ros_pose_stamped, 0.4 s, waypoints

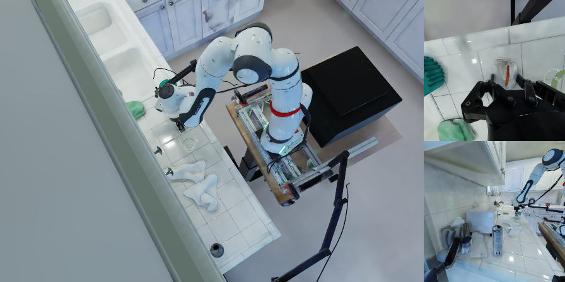R 383 -301 8, -9 0 -100, 10 100 -1, 64. Camera 523 327 1351, -17 -33 -93, -89 46 0
pose: {position: {x: 0.3834, y: -0.3010, z: 0.0079}, orientation: {x: -0.049, y: -0.998, z: 0.002, w: 0.043}}
gripper: {position: 0.0644}

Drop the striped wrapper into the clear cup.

pose: {position: {x: 0.3816, y: -0.3001, z: 0.0139}, orientation: {x: -0.048, y: -0.998, z: 0.000, w: 0.045}}
gripper: {position: 0.0470}
